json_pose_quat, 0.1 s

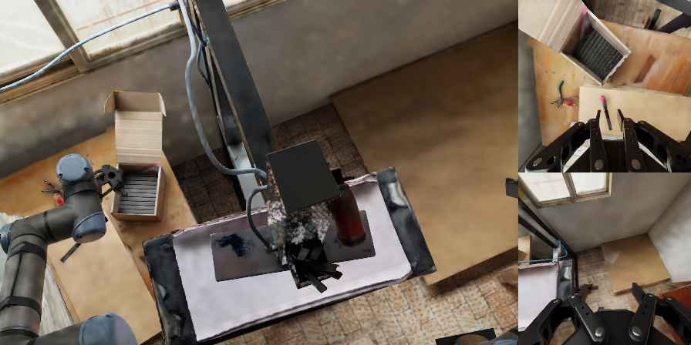R 376 -540 563, 47 -3 -88, -1 -100 2, 88. L 575 471 207, -6 15 -99, -88 -47 -2, 36. Camera 145 83 1587, 32 -6 -95, -18 -98 0
{"right": {"position": [0.376, -0.540, 0.563], "rotation": [0.012, 0.970, -0.003, 0.243], "gripper": 0.088}, "left": {"position": [0.575, 0.471, 0.207], "rotation": [0.049, -0.854, 0.513, 0.065], "gripper": 0.036}}

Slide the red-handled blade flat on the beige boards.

{"left": {"position": [0.566, 0.516, 0.149], "rotation": [0.005, -0.900, 0.425, 0.096]}}
